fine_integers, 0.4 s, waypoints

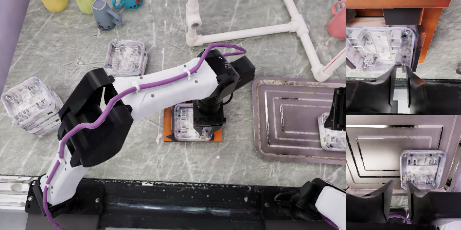R 206 -394 80, 38 -2 -93, -4 -100 1, 30. L 192 -62 42, -3 0 -100, 2 -100 0, 21. Camera -2 7 706, 34 3 -94, 3 -100 -2
20610,-39384,8041,30665,-633,6019,3018,19236,-6196,4233,31368,242,-547,2070

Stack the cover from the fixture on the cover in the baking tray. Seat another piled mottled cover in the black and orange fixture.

19753,-30627,9661,30929,5282,6104,3022,22780,-2450,10088,31200,3709,-97,2026
